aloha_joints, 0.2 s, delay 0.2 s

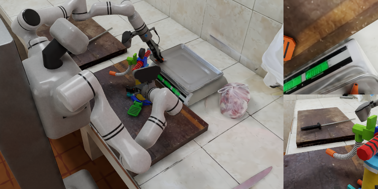R joints 10 90 -87 -107 -80 -76 126, 291 -61 197, 17 86 -49, 98 -19 0, 61. L joints -71 -88 121 42 100 60 13, 566 114 113, 41 -30 -86, 58 81 -1, 22. Camera -221 -833 1010, 42 60 -68, 82 -58 0
[-1.243, -1.532, 2.113, 0.725, 1.750, 1.040, 0.220, 0.35, 0.182, 1.577, -1.511, -1.870, -1.394, -1.332, 2.191, 0.98]

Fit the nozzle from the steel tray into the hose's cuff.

[-1.242, -1.530, 2.121, 0.743, 1.760, 1.037, 0.201, 0.04, 0.182, 1.577, -1.511, -1.870, -1.394, -1.332, 2.191, 1.00]
